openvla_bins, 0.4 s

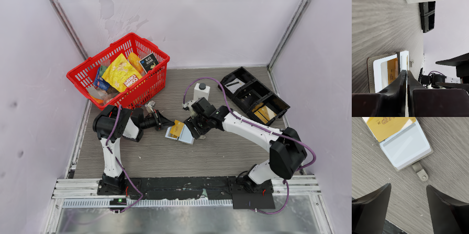R 107 68 933, -32 17 93, 74 -57 36, 60. L -22 32 1032, 91 -24 35, 22 -44 -87, 0. Camera 952, -3 -50 -86

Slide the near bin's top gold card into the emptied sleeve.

120 130 150 142 92 84 116 128 128 128 128 128 128 0
